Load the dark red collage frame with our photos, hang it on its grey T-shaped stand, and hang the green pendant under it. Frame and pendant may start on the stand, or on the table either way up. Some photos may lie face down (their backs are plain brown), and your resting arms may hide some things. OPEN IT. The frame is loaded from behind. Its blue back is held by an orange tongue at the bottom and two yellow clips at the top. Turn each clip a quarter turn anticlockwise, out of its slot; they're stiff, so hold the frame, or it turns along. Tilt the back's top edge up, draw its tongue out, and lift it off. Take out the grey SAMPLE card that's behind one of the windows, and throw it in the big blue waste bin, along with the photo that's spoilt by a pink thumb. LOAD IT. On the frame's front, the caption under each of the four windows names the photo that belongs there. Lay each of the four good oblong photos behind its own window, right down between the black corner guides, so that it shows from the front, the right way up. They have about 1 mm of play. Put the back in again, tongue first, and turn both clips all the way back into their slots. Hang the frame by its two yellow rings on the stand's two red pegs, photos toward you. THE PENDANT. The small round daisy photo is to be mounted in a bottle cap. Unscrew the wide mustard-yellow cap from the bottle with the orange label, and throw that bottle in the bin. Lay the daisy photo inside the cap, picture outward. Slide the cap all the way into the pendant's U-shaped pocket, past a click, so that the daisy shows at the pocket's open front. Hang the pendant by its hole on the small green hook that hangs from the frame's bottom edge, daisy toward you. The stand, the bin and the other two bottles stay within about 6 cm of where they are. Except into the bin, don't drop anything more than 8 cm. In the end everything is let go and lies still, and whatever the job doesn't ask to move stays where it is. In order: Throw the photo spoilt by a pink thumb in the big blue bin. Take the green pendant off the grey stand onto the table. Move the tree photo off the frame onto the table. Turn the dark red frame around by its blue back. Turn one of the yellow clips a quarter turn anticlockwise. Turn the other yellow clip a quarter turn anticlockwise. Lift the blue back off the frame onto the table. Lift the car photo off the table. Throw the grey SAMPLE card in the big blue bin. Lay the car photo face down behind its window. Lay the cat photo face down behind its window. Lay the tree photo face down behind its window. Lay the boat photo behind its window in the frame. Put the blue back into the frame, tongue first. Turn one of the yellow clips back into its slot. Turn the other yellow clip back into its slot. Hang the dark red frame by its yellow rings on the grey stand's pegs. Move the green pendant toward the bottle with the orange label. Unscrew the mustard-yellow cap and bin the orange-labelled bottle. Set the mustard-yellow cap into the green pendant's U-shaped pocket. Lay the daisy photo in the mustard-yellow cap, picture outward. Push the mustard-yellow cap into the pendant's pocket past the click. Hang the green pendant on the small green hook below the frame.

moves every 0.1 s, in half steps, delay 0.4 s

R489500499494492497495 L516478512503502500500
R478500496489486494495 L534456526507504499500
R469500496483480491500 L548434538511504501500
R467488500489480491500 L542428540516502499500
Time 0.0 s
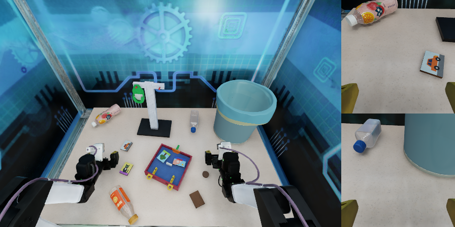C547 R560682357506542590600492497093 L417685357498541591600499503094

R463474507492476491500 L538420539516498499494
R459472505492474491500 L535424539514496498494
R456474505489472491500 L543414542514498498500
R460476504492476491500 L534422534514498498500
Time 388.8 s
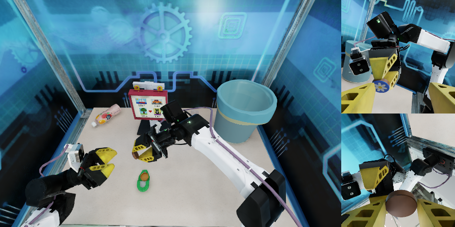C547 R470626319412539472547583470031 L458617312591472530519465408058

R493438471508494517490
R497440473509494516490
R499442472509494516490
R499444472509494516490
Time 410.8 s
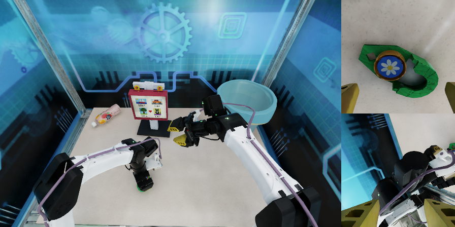C547 R500629342414548513543585469046 L467694327500600499546499411093

L508494500510550493500
L507490502507534493500
L504490502507520493500
L504488502507514493500
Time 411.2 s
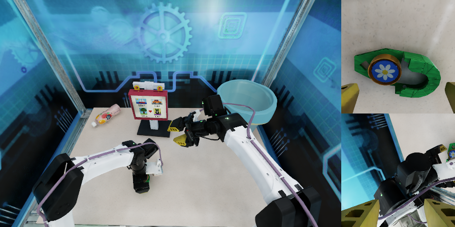C547 R500629342414548513543585469046 L467696326500600500516500401093

L504488502507510493500
L504488502506508492500
L504490502505506493500
L504494502503504494500
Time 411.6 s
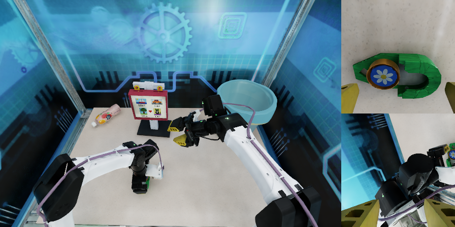C547 R500629342414548513543585469046 L467696326500600501505501400093

hold
hold
hold
hold
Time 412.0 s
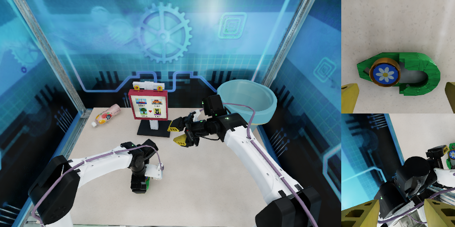C547 R500629342414548513543585469046 L467694327502600503502503400093

hold
L500504497
L501508499501498499500
L501508499
L503504500
L504500502
L504498502
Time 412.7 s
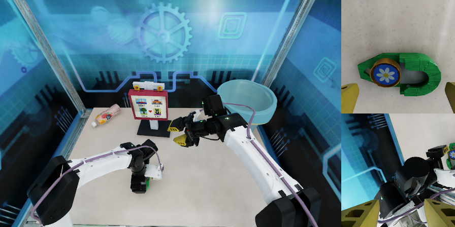C547 R500629342414548513543585469046 L467695327502600504501504400093

L501504499499498501500
L500510497
L499516496496500504500
L497520494494500505500
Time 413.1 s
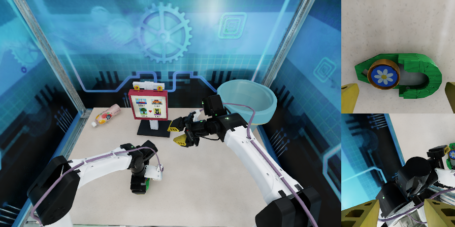C547 R500629342414548513543585469046 L467696326503600504501504400093

L496526493493500507500
L495532491491500508500
L495532491491500508500
L495536491490500509500
L493540490490498509500
L495538491490498509500
L496532493491500508500
L496530493493500507500
L496526493493500507500
L497526494493500507500
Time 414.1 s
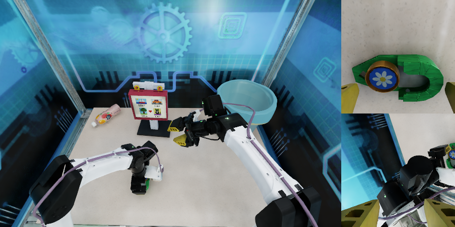C547 R500629342414548513543585469046 L467697326502600503501503400093

L496526493493500507500
L497522494494500505500
L500510497
hold
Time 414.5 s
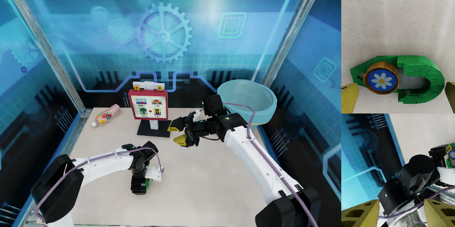C547 R500629342414548513543585469046 L467698326501600502501502400093

hold
hold
L501498501500498500460
L501498501500498500460
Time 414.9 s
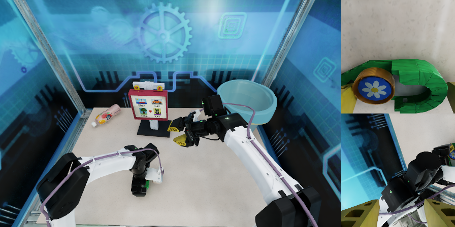C547 R500629342414548513543585469046 L466701325498600499500499400093

L501498501500498500466
L501498501500498500485
L501498501500498500487
L501498501500498500487
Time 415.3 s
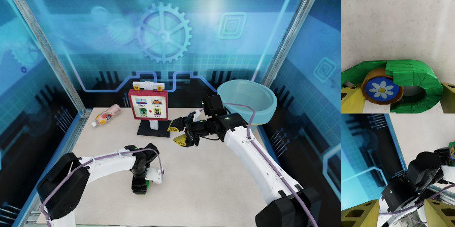C547 R500629342414548513543585469046 L466701325498600499500499400065

L501498501500500500487
hold
hold
hold
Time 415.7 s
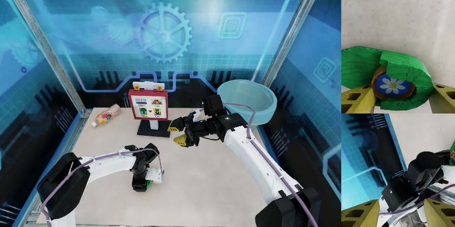C547 R500629342414548513543585469046 L466701325498600499501499400054

hold
L499500499500500500523
L499500499500500500523
L499500499500500500517
hold
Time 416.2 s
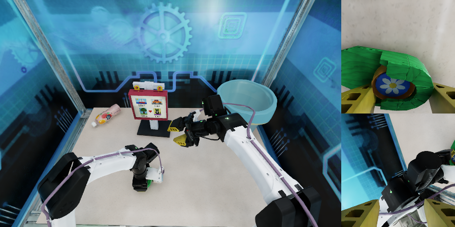C547 R500629342414548513543585469046 L467701325499600499501499400054

hold
hold
hold
hold
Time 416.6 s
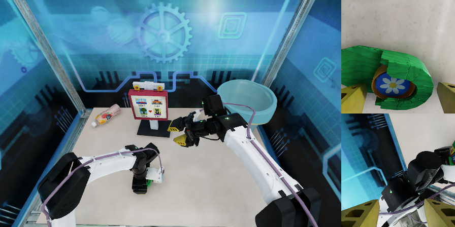C547 R500629342414548513543585469046 L467701325499600499501499400075

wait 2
L499500499500490500500
L499498499500480500500
L499498499500472500500
L499498499500468500500
L499498499500466500500
L500498500500464500500
L500498500500464500500
L501498499500462500500
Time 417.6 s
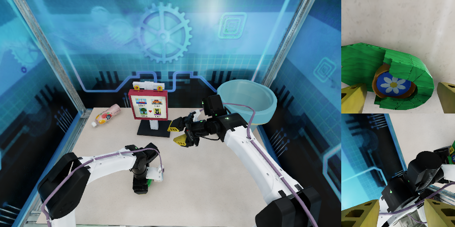C547 R500629342414548513543585469046 L467701325499600499509500400076

L501498499500462500500
L501496499500462500500
L503496500500464500500
L503496500500464500500
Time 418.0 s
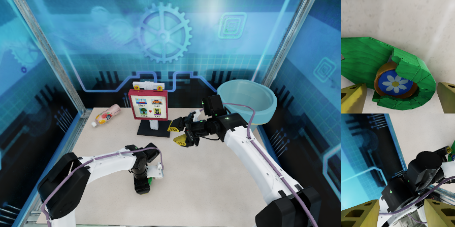C547 R500629342414548513543585469046 L467701325499600499525500403076

L501496501500464500500
L501496501499462499500
L501496501499462499500
L504496502499462499500
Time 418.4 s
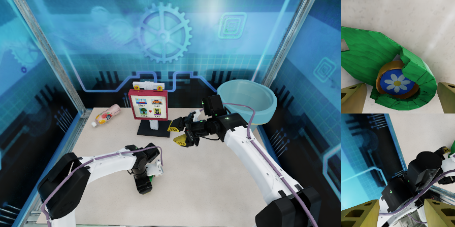C547 R500629342414548513543585469046 L467701325498600500544500410076

L504496502499462499500
L504496502499462499500
L504494502499462499500
L504494502499462499500
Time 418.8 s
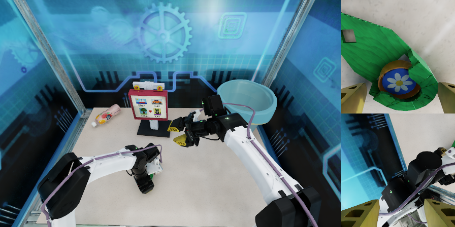C547 R500629342414548513543585469046 L467701325498600500558501419076

L504494502499462499500
L504494502499462499500
L504494502499464499500
L504494502499464499500
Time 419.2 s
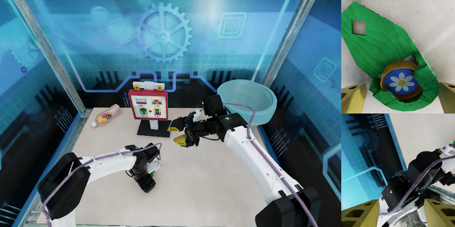C547 R500629342414548513543585469046 L467701325499600500571501430076

L504494502499462499500
L504496502499462499500
L504494502499462499500
L506494500499462499500
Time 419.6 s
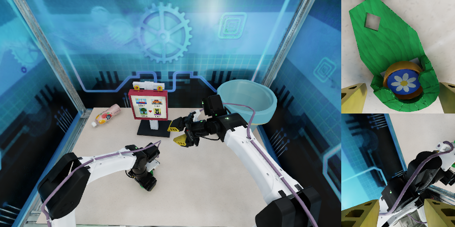C547 R500629342414548513543585469046 L467701325499600500582501443076

L506494500499462499500
L506494500499462499500
L506494500497464497500
L506494500497464497500
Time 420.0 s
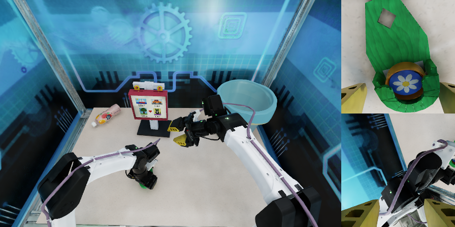C547 R500629342414548513543585469046 L467701326499600500591501458076

L506494500497464497500
L506494500499462499500
L504494502499472499500
L504494502499482499500
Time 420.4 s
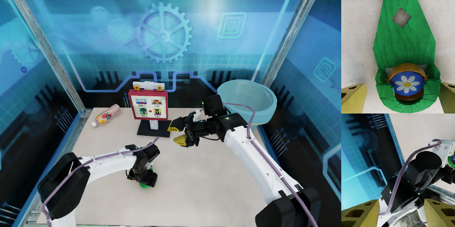C547 R500629342414548513543585469046 L467701326499600500597501474076

L504496502499490499500
L504496502499494499500
L503496500
L503496500
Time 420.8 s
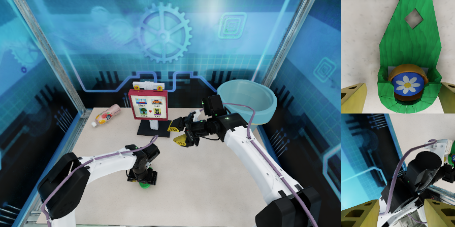C547 R500629342414548513543585469046 L467701326499600500599501488076

hold
L500500497497490500500
L499500499497480500500
L499500499500472500500
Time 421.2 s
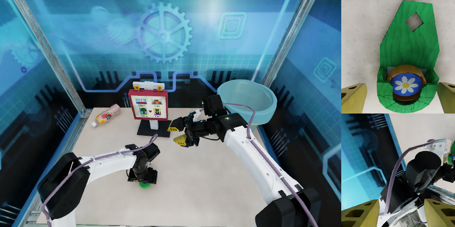C547 R500629342414548513543585469046 L468700326500600500600500490076

L500502500500468500500
L500502500500466500500
L500500500500466500500
L500500500500466500500
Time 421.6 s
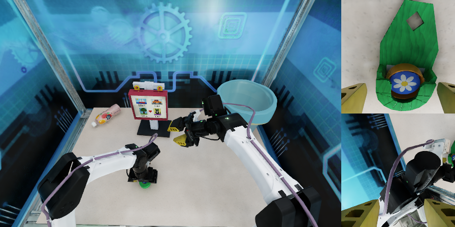C547 R500629342414548513543585469046 L468700326500600499600500496076

L500500500500466500500
L500500500500466500500
L500500500500464500500
L501500501500464500500
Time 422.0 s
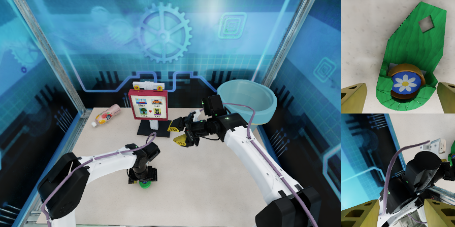C547 R500629342414548513543585469046 L468700326500600499599500512076

L501500501500464500500
L501500501500466500500
L501500501500466500500
L500500500501466501500
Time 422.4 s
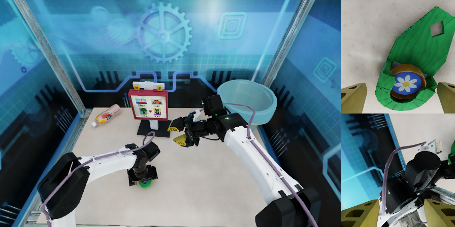C547 R500629342414548513543585469046 L468700326501600499595500530076

L500500500501464501500
L499500501501464501500
L500500500501464501500
L501500501501466501500
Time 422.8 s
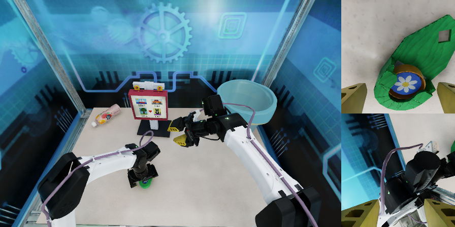C547 R500629342414548513543585469046 L469700326501600499590500544076

L501500501503466500500
L501498501501466499500
L501500501500466500500
L501500501503464500500
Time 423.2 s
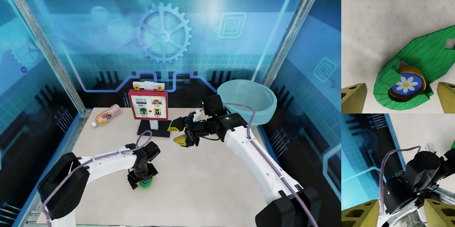C547 R500629342414548513543585469046 L469700326501600499581500559076

L500498503503464500500
L500498503503464500500
L501498501503466500500
L501498501503466500500
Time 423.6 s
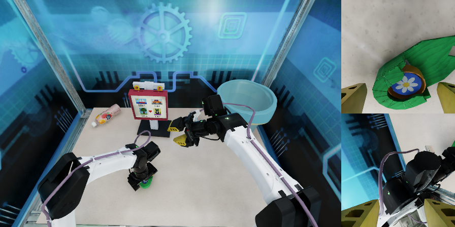C547 R500629342414548513543585469046 L469700326501600499570500572076

L501498501503466500500
L501498501503466500500
L503498503503466500500
L503498503503466500500
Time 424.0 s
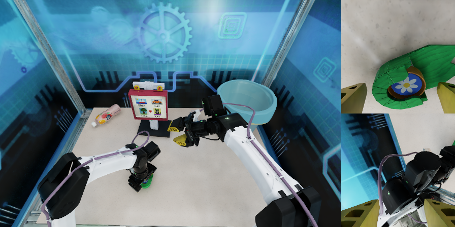C547 R500629342414548513543585469046 L469700326501600499556500583076

L503498503503464500500
L501496504503464500500
L501496504503464500500
L501498504503476500500
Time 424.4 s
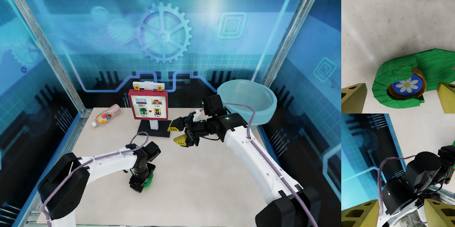C547 R500629342414548513543585469046 L469700326501600499541500591076

L500498503503484500500
L500498503503490500500
L500498503504492502500
L499502501503494503500
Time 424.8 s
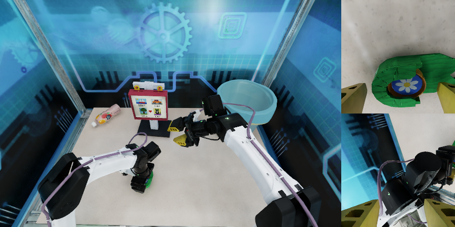C547 R500629342414548513543585469046 L470699326501600500525500597076

L499506501501494504500
L497508500500494503500
L496512498498494504500
L497512497498494504500
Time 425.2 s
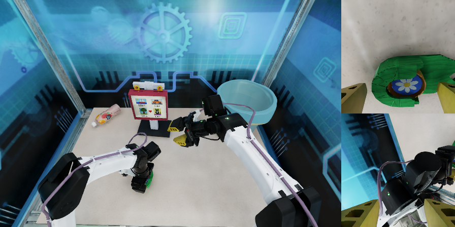C547 R500629342414548513543585469046 L470699326501600500523500597076

L496512498498494504500
L497510500500494503500
L497508500500494503500
L497508500500494503500
L497508500500494503500
L499504499
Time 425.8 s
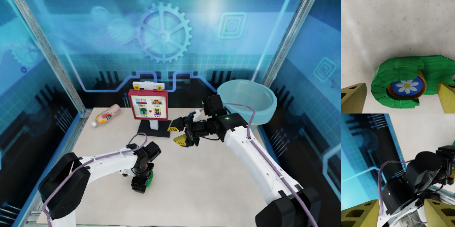C547 R500629342414548513543585469046 L469700326501600499523501597076

L500502500
hold
hold
L500500500500498500465
L500500500500498500465
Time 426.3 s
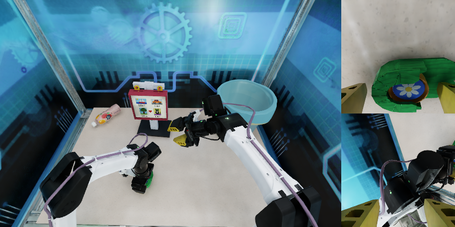C547 R500629342414548513543585469046 L469701325500600498523502597076

L500500500500498500481
L500502500500498500495
L500502500500500500495
L500502500500500500495
L500502500500500500505
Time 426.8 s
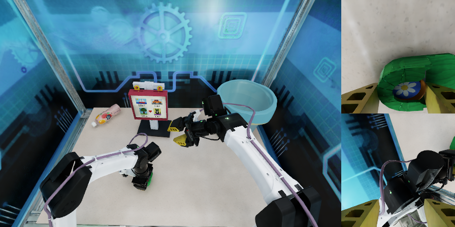C547 R500629342414548513543585469046 L469701326500600498522502597046

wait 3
L500500500500500500525
L500500500500500500525
L500500500500500500515
hold
hold
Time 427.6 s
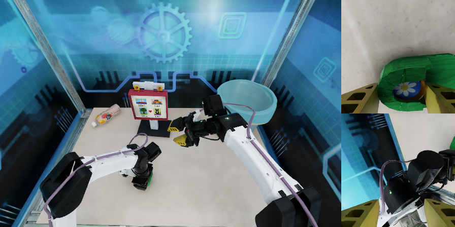C547 R500629342414548513543585469046 L469701325500600498522502598055

hold
L501490501503500497500
L504482504504500496500
L505470506506500495500
L507456507507500493500
L504442504507514493500
L503426500505526493500
L497424494503542494500
L494430487499556496500
L490442482497566497500
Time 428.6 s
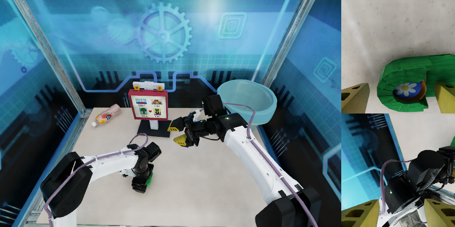C547 R500629342414548513543585469046 L470700326500600499522501598070

L488448481497570497500
L488452487497572497505
L489450491499574496505
L490454495499574493500
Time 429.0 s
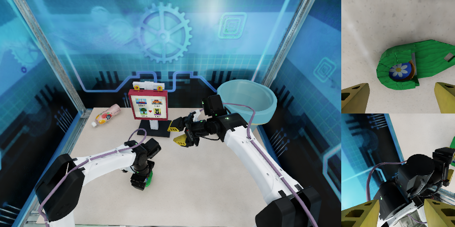C547 R500629342414548513543585469046 L470694326502600500533500594070

L492460497499574493500
L492466494498574491500
L494470497498574491500
L494476497496572493505
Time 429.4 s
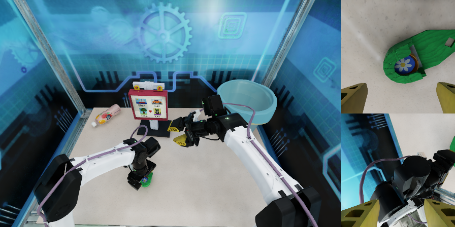C547 R500629342414548513543585469046 L469691325501600496560502580074

L494482497495572491505
L494490497492572494500
L494498497490574495500
L494504500489574497500
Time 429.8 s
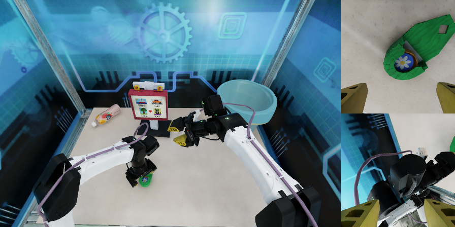C547 R500629342414548513543585469046 L469690325502600494578502563075

L494508500486574496500
L496508501486572496500
L494508503489566497500
L494504500489558497500
